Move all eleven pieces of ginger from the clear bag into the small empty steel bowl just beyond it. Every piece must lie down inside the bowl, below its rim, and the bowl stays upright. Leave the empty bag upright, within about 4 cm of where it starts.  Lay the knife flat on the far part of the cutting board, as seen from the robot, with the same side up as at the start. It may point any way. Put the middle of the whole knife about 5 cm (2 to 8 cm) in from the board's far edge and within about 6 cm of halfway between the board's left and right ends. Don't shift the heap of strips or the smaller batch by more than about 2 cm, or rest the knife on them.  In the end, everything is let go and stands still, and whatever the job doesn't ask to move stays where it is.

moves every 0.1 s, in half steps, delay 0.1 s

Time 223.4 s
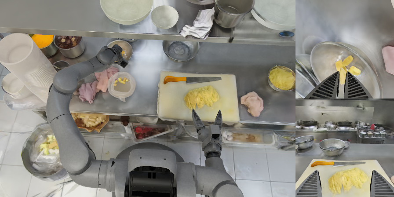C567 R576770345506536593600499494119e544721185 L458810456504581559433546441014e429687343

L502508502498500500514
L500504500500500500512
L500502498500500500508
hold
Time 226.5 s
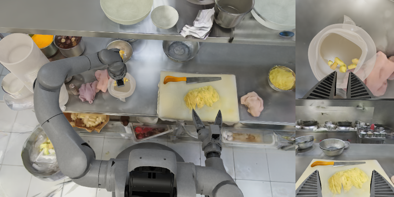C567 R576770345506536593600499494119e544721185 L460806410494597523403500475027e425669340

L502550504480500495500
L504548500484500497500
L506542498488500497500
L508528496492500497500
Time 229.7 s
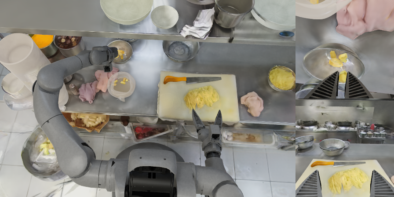C567 R576770345506536593600499494119e544721185 L451800451504580560400504501018e422675340

L504564528e545564519
L497546510
L498526502
L500508500500502502514
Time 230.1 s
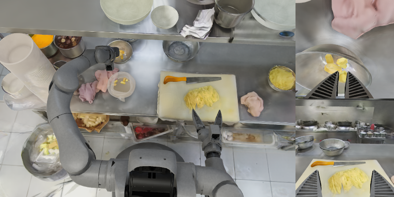C567 R576770345506536593600499494119e544721185 L452810457504581559400504501018e431685344

L498504500500502502512
L498502500500502502507
hold
hold
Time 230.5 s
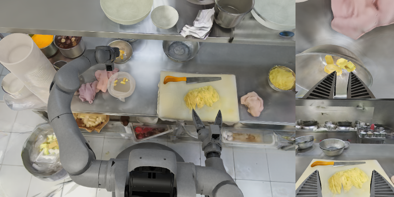C567 R576770345506536593600499494119e544721185 L452810457504581559400504502028e431685344

hold
hold
hold
hold
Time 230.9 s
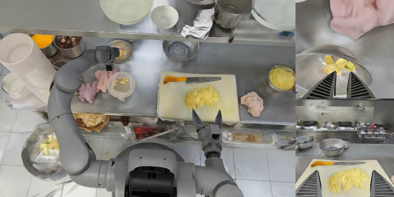C567 R576770345506536593600499494119e544721185 L452810457504581559400503502028e430684343

hold
L500460466
L500420432
L511416413
L524438400504500500500
L537466385502502500511
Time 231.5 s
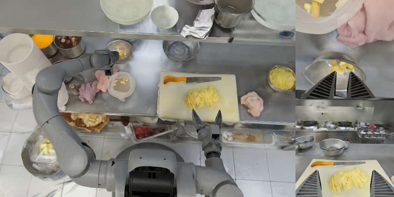C567 R576770345506536593600499494119e544721185 L453801442503581558400501503028e417675338

L543476385502504500511e431494456
L541488385498504500507e444506463
L539502379492502500500
L532532402474500502500
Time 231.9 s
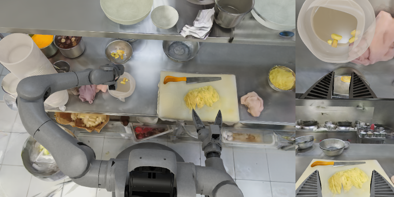C567 R576770345506536593600499494119e544721185 L461798418503582557400500506039e406672331

L527554426458500503500
L514536467472502502500
L507512490492502500500e508506507
L502500498
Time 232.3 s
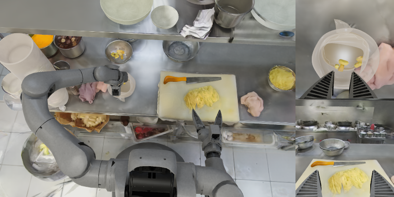C567 R576770345506536593600499494119e544721185 L465805406502591541400500506039e410671333

hold
hold
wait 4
L500504498484500501500
L500508498468500502500
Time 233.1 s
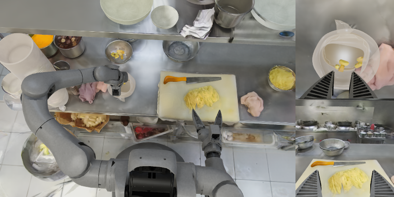C567 R576770345506536593600499494119e544721185 L465805405502592538400500506039e411671334

L500506502462502502500
L502506502462502504500
L504524504478500503500
L508542505494500500500
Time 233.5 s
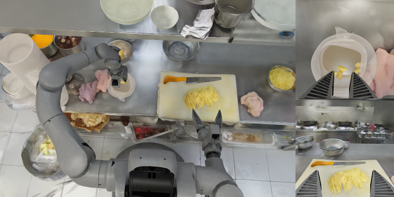C567 R576770345506536593600499494119e544721185 L464807405500599516400499506039e424671340

L504554502
L500552506
L500544504
L500536504
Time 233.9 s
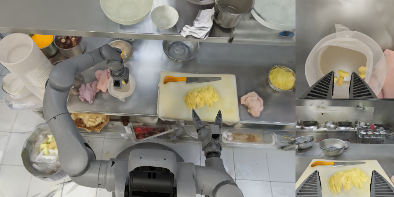C567 R576770345506536593600499494119e544721185 L465816406501599514400500506039e429677343

L500522504
L500514504e500518502
L500506504e496512500
L494506498
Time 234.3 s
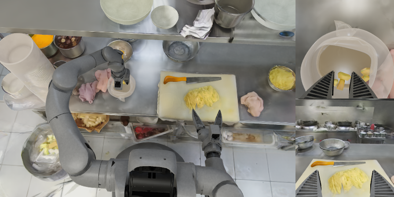C567 R576770345506536593600499494119e544721185 L466819407501599514400500506039e430680343

L494504500500500500495
L496502502500500500495
L498500500500500500495
L500500500500500500495
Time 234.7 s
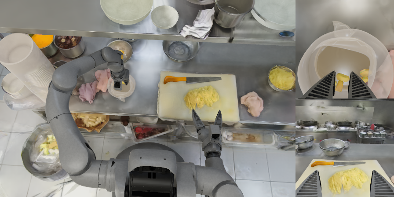C567 R576770345506536593600499494119e544721185 L465820407501599514400500506033e430681343

L500500500500500500495
L500500502500500500495
L500500502500500500495
L502500500500500500495
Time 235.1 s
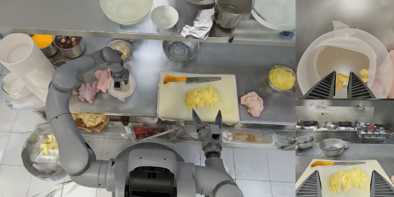C567 R576770345506536593600499494119e544721185 L465820407501599514400500506031e430681343

L502500498500500500508
hold
hold
hold
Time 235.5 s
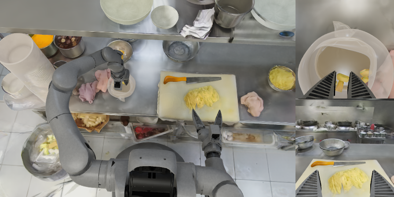C567 R576770345506536593600499494119e544721185 L465820407501599514400500506031e429680343

hold
L500454496504500500500
L499408490510500499500
L495382518528500496500
L491378545542500495500
L480424591544498495500
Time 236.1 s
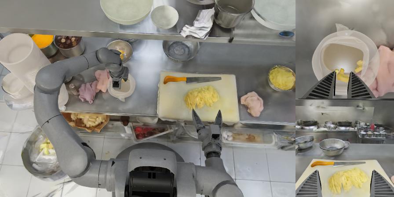C567 R576770345506536593600499494119e544721185 L465804407501597526400499507031e419672338

L476468626542498495500e465530486
L470500634538498498500e486552503
L465522622532498498500
L478550606520498499500
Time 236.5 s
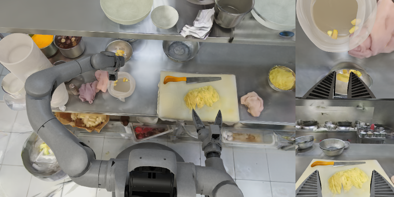C567 R576770345506536593600499494119e544721185 L460796433503585553400499507031e412675335

L493572589508500500500
L504574562
L505564542
L505540522
